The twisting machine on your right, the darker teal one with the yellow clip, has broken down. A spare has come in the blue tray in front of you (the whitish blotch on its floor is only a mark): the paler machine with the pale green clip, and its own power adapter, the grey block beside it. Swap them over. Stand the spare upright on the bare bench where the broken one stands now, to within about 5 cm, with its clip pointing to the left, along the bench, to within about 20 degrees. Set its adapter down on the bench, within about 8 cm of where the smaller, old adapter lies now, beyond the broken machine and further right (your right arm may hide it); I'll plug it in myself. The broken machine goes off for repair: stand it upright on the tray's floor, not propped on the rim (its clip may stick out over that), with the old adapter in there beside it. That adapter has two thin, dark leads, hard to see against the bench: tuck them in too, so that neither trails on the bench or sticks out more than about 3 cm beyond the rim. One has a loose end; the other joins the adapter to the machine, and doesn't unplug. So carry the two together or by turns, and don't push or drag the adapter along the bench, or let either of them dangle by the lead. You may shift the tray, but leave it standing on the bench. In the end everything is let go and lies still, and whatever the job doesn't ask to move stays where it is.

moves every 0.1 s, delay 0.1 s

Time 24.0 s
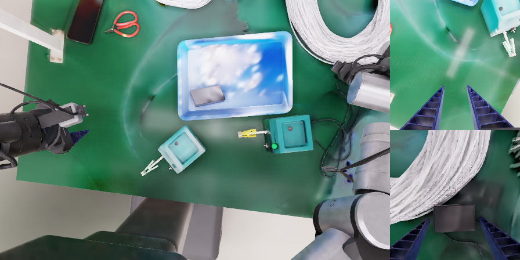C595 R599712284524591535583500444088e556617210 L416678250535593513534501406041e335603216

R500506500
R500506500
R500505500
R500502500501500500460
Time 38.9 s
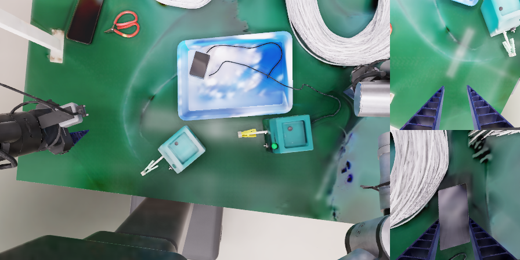C595 R603705276533591526563500422046e563608205 L416678250535593513534501406041e335603216

R502513500e494514501
R501507501
R500506501
R500503502501500500519
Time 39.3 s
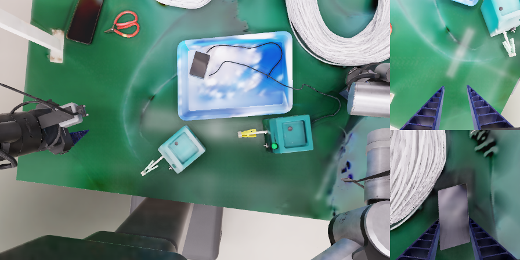C595 R603711275533591526562499422046e560614206 L416678250535593513534501406041e335603216

R500500501501500500519
R500500501500500500515
hold
hold
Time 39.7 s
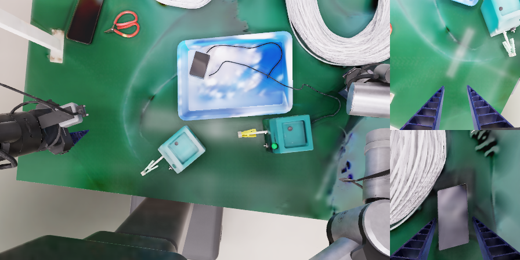C595 R604712275533591526563499422064e560614207 L416678250535593513534501406041e335603216

hold
hold
hold
hold
hold
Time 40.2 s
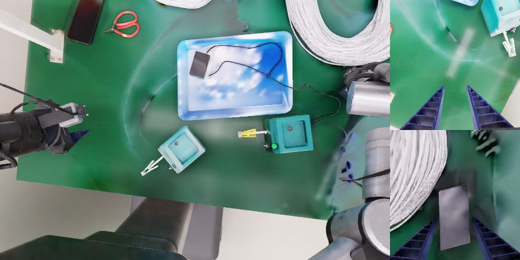C595 R603711276533591526563500422064e560614207 L416678250535593513534501406041e335603216

hold
R500494499
R500488499
R501473500500497500500
R499463500499494500500
R492460496497484501500
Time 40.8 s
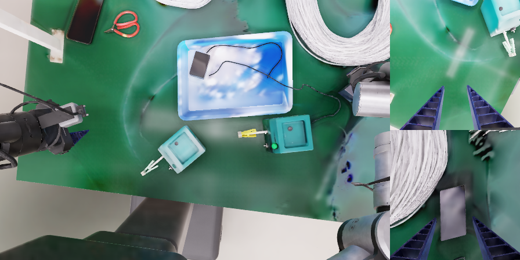C595 R604704275532591526564499423064e564609203 L416678250535593513534501406041e335603216

R483463491495475503500
R474478479494473503479
R464491471494473503479
R455502463493473503489
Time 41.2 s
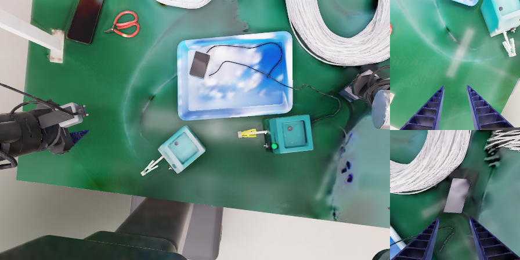C595 R595691269519594528587497450049e570597194 L416678250535593513534501406041e335603216

R454505462494473503500
R453508461493473503500
R455507460493474502500
R461506467495478502500
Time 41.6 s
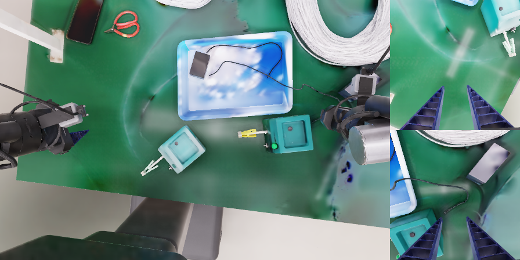C595 R574693251504597522600498493043e573589184 L416678250535593513534501406041e335603216

R468505472495482502500e502496489
R480503482497488502500e501500493
R488501490499493501500
R495500496499497500500
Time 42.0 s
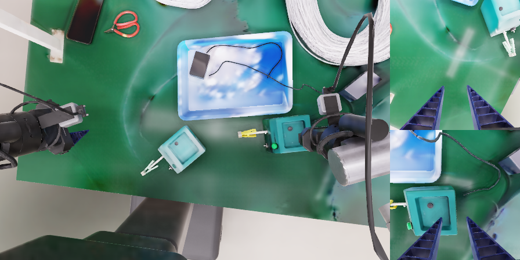C595 R565695243498598518599500512043e573587181 L416678250535593513534501406041e335603216

R498500499
hold
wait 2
R500501502
R500503503
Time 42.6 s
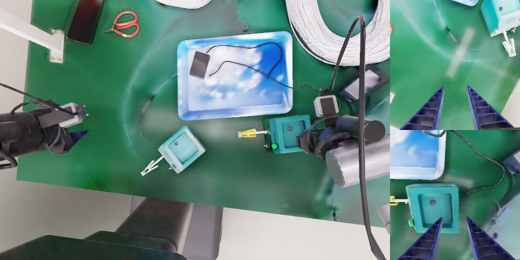C595 R564695243497599517599500513043e573588181 L416678250535593513534501406041e335603216

R500505503
R501505502501499499500
R501505501
R500505500
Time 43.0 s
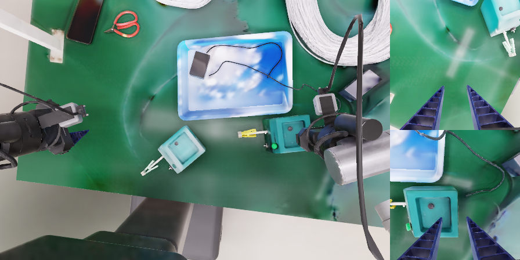C595 R565697244498598518599499514043e573589182 L416678250535593513534501406041e335603216

R500506500
R500506499
R500506498
R501506499
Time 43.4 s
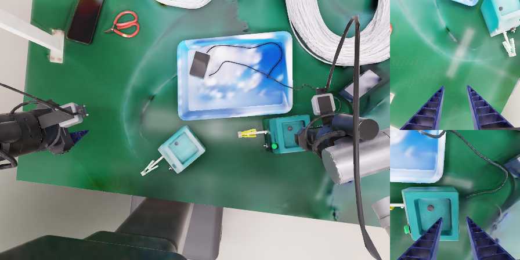C595 R564699244498598518599499514043e573591182 L416678250535593513534501406041e335603216

R501507499
R500507499
R500506499
R500505499
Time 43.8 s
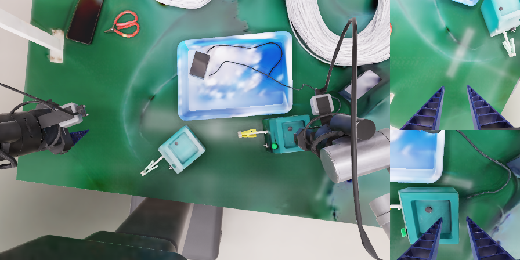C595 R564701244498598518599499514043e573592182 L416678250535593513534501406041e335603216

R500504499
R500504499
R501504499
R501504499
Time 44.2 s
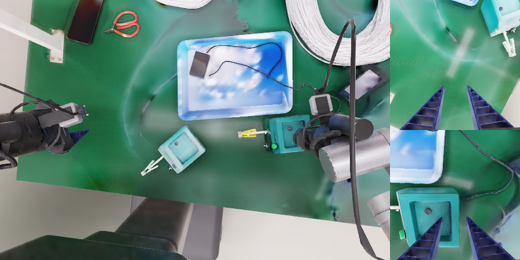C595 R564702244498598518599499514043e573593183 L416678250535593513534501406041e335603216

R500504499
R500500500
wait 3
R500500500500500500467
R500499500500500500467
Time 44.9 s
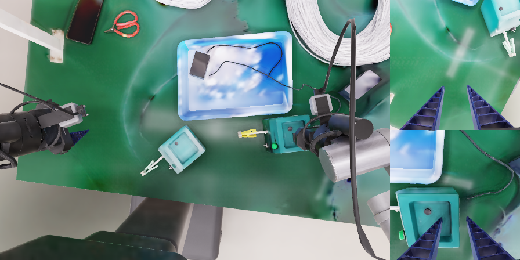C595 R564702244498598518599500514036e573593183 L416678250535593513534501406041e335603216

R500499500500500500472
R500499500500500500487
R500499500500500500490
R500499500500500500490
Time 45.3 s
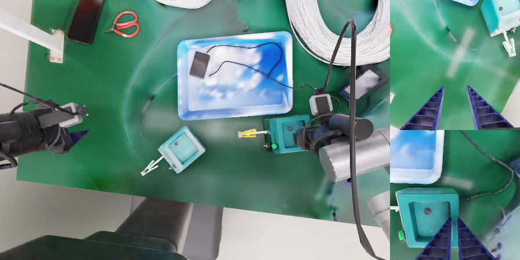C595 R564702244498598518599499514011e573593183 L416678250535593513534501406041e335603216

R500499500500500500490
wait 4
R500493500
R500487500
R500473502
R499462503501498500490
R500450505501496500490
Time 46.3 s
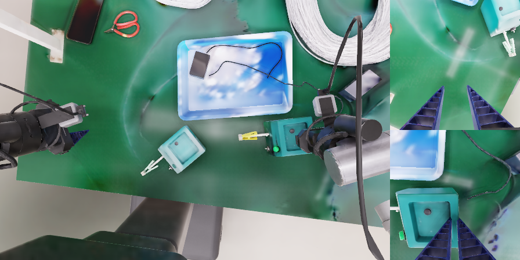C595 R565694243498598517599500514011e573587181 L416678250535593513534501406041e335603216

R499444504501495500490
R495448510501495499490
R490456514501495500490
R478470526501495501490
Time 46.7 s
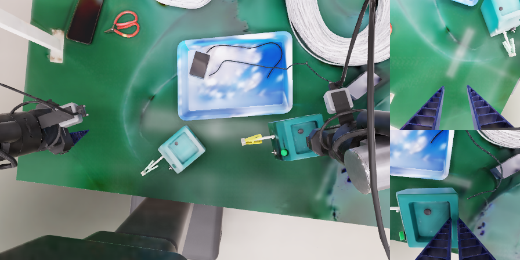C595 R563674245497599516598500521011e572577179 L416678250535593513534501406041e335603216

R472481535501495500490
R461490542502495501490
R461494545502495500490
R457496546501495501490e485538549
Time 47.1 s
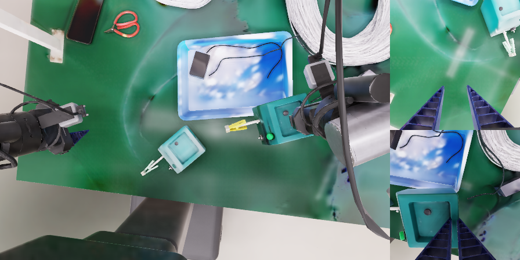C595 R551667258496599516596500528011e571586190 L416678250535593513534501406041e335603216

R459497546501495500490e478533550
R460498544501495501490
R462500541501496501490
R471514532500496500490
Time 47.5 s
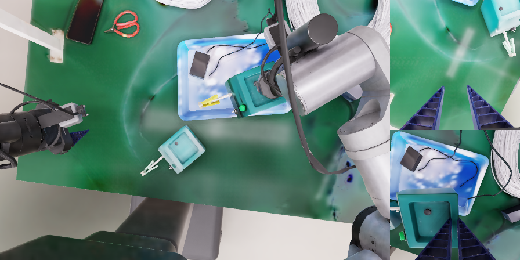C595 R532667278494598516593500536011e561599210 L416678250535593513534501406041e335603216

R478526524500495500490
R489537512
R495541506500498501490
R500543500
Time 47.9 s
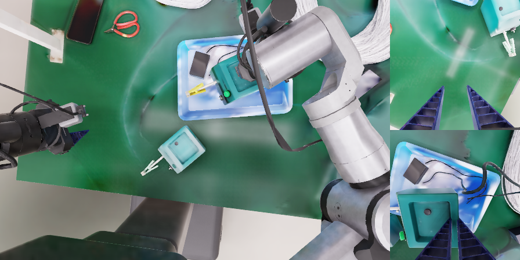C595 R526678285493598517591500540011e554605218 L416678250535593513534501406041e335603216

R499541499
R499537500
R499534500
R500523500
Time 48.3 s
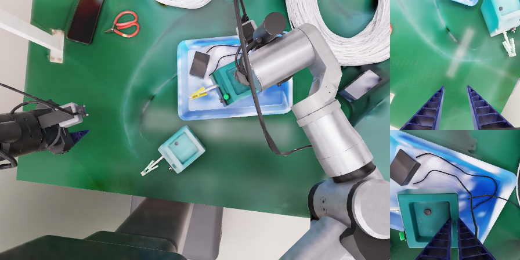C595 R526694285493598516591500541011e552612218 L416678250535593513534501406041e335603216

R500514499
R499508501e496509499
R498508500e496509499
R498504501500501500532
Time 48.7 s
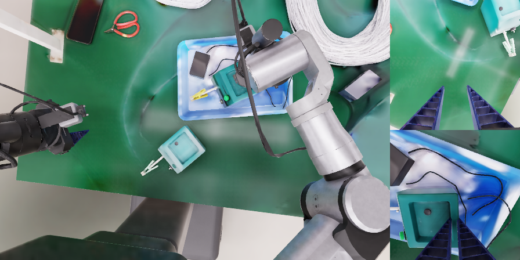C595 R526700284493599516591500541011e551616217 L416678250535593513534501406041e335603216

R499501502501500500532
R499500501500500500523
R500501499500500500505
hold
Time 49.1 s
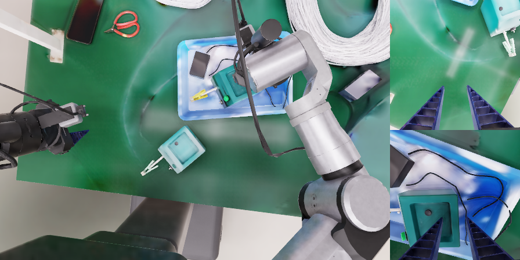C595 R526700285493598516591500541042e550616217 L416678250535593513534501406041e335603216

hold
hold
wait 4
R500494500
R500488500
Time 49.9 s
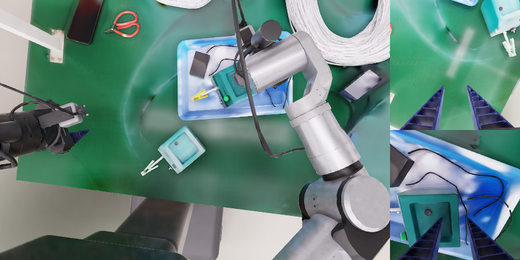C595 R526701285493598516591500541042e551616217 L416678250535593513534501406041e335603216

R497477497499498499500
R493470494498497499500
R482480484498495499500
R473493472497494498500
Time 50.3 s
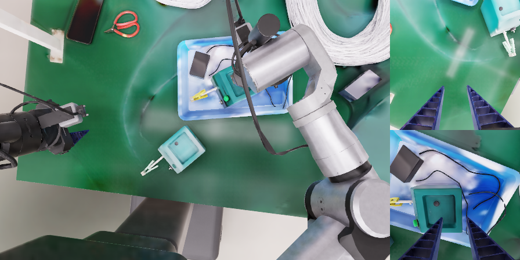C595 R524692282493599514590500543042e552613217 L416678250535593513534501406041e335603216

R464502459496493498500
R461504455496492497500
R460505453496491497500
R458504454496492498500e490514502
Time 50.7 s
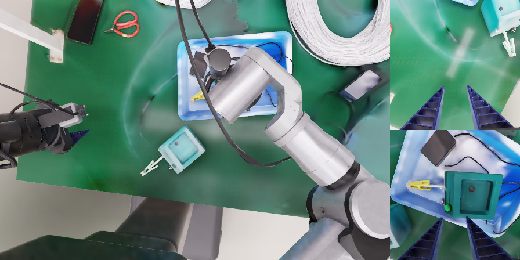C595 R507692264496600508585499552042e551615217 L416678250535593513534501406041e335603216

R458504453495492498500e486515506
R458505453495492498500
R464504459497493498500
R468503465497493498500
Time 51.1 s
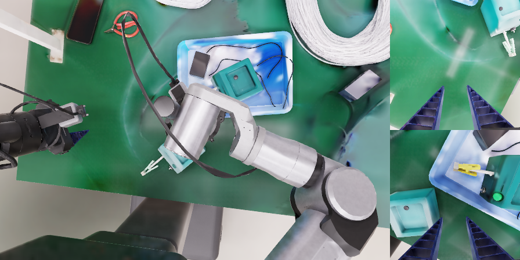C595 R491693248498600503581500559042e546620219 L416678250535593513534501406041e335603216

R479502476498495498500e487496513
R487501485499497499500e493489512
R497500494
R500500498
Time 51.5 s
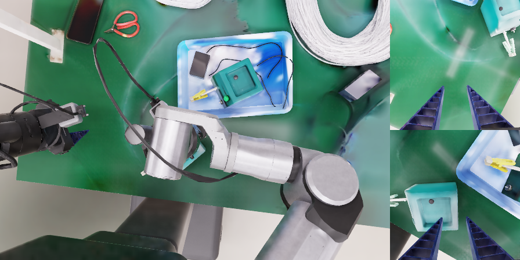C595 R483694239500600500578500563042e541620223 L416678250535593513534501406041e335603216

hold
hold
R501506499
R502511499
R503512499499499499500
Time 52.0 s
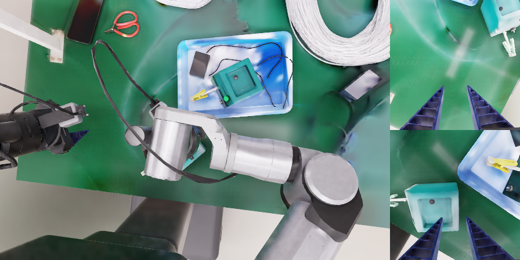C595 R483695239500600500577500563042e541620223 L416678250535593513534501406041e335603216

R501507499e500494504
R500505500e500492504
R503505501
R502506500
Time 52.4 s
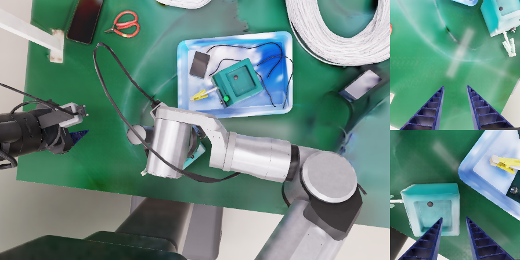C595 R483699239500600500577500564042e541619224 L416678250535593513534501406041e335603216

R502507500
R501507500
R501506499
R500504499
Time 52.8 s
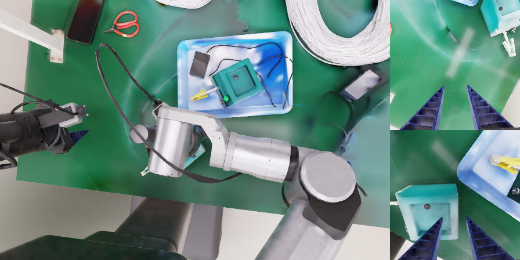C595 R484701239500600500577500564042e541619223 L416678250535593513534501406041e335603216

R500503499500500500460e500496502
R500502499500500500460e500495502
R502500500500500499474
R501500500500500500491
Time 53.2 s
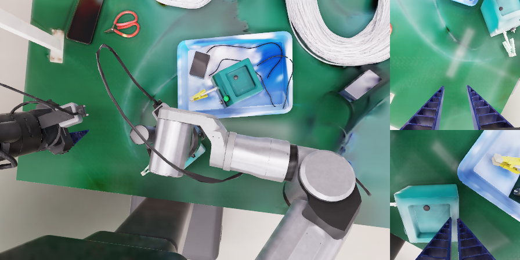C595 R484702239500600500577500564011e541619224 L416678250535593513534501406041e335603216

R501500500500500500491
R501500500500500500490
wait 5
R500494500
R500488500
R501479502500502500490
R503473503501505501490
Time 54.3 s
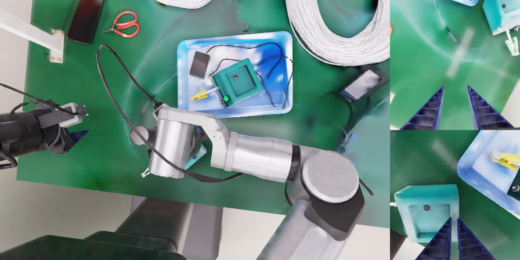C595 R485699238501600499577500563011e543617223 L416678250535593513534501406041e335603216

R518481504502507501490
R531491503501508500490
R544497500500510500490
R549499501500512501490
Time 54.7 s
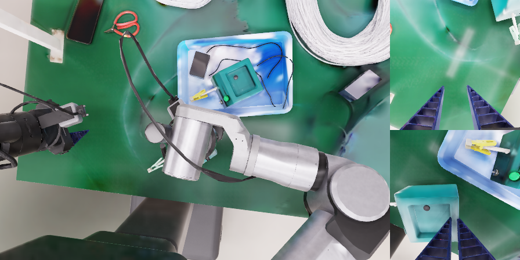C595 R495693238501600500584499555011e551611219 L416678250535593513534501406041e335603216

R554500502500513500490
R553500502501513501490
R554500503501513501490
R555500502500513500490
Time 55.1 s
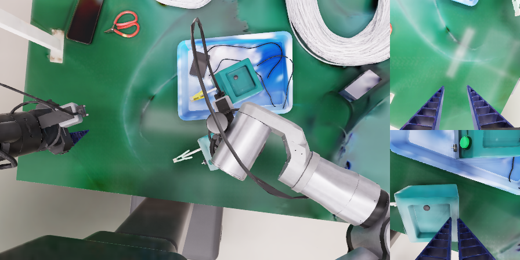C595 R518693238500600499592500539011e564603205 L416678250535593513534501406041e335603216

R555500503501513500490
R555500503501513500490
R556500503500513500490e509489476
R556500504501513500490e507492480
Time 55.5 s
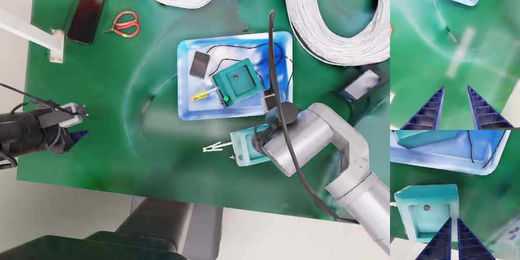C595 R544693238500600499598501520011e571595192 L416678250535593513534501406041e335603216

R550501504501513499490
R545502503501512499490
R529510503501509500490
R518517503501508500490
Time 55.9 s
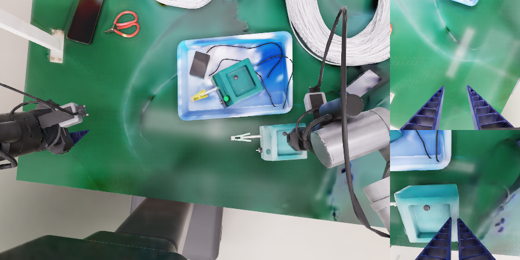C595 R561695239500600500600500505011e572593187 L416678250535593513534501406041e335603216

R504516502500504501490
R502510501
R500507502
R500506501
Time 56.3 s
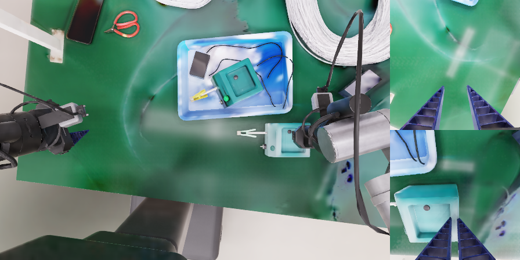C595 R563700239500600499600500500011e572596188 L416678250535593513534501406041e335603216

R500503501501500500532
R500501502501500500532
R500501501500500500523
R500501501500500500506
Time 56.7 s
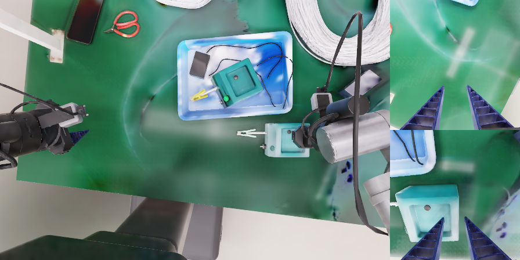C595 R564701239500600500600500500039e572597188 L416678250535593513534501406041e335603216

hold
hold
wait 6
R500492500
R500485500
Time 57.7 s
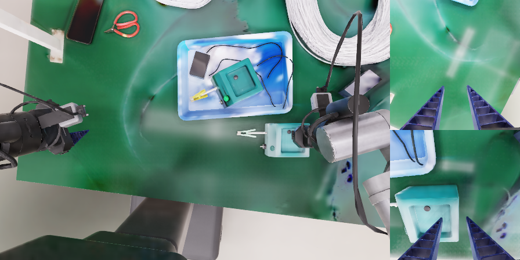C595 R563701239500600500600500500042e572596188 L416678250535593513534501406041e335603216

R505470502503503499500
R509459503506505499500
R526457509509505499500
R541462511510506499500
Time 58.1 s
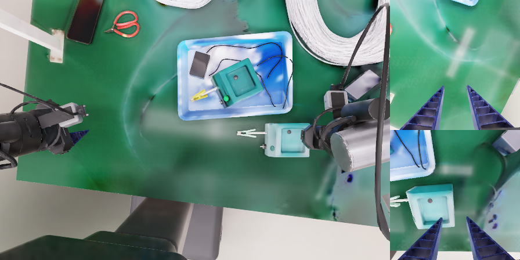C595 R568685241500600508600500495042e573585183 L416678250535593513534501406041e335603216

R547467511509507499500
R544472510508507499500
R531481507506505499500
R519488503503503499500
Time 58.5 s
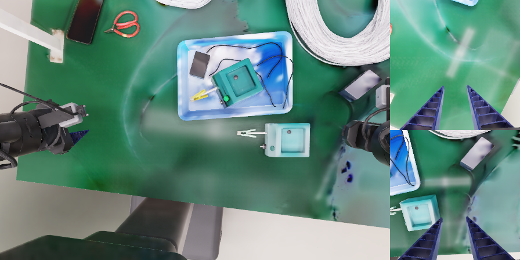C595 R584674245502598519599500488042e572577178 L416678250535593513534501406041e335603216

R508495501
R503498500
hold
hold
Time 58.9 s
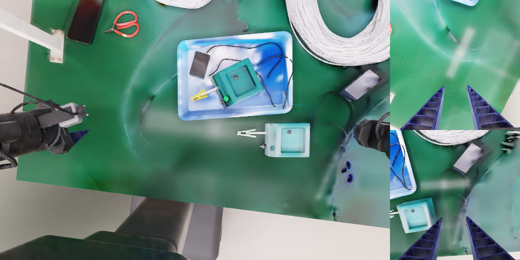C595 R587672246504598521599499486042e572576177 L416678250535593513534501406041e335603216

hold
hold
hold
hold
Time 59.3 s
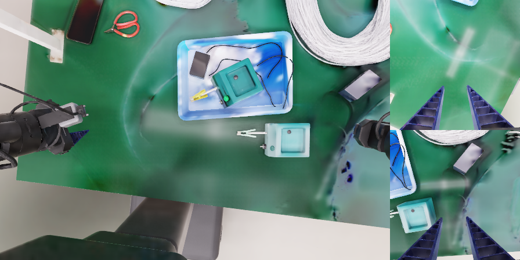C595 R587672246504598520599499486042e572576177 L416678250535593513534501406041e335603216

hold
hold
hold
hold
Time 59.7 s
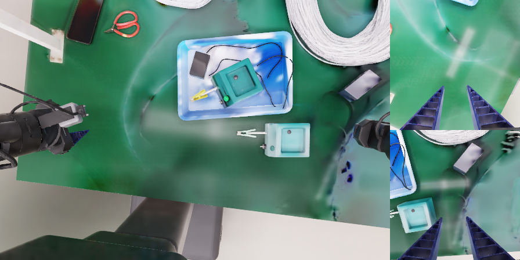C595 R587672246503598520599500486042e572576177 L416678250535593513534501406041e335603216

hold
hold
hold
hold
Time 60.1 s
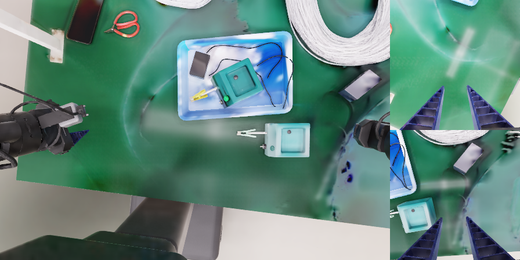C595 R587672246503598520599500486042e572576177 L416678250535593513534501406041e335603216

done
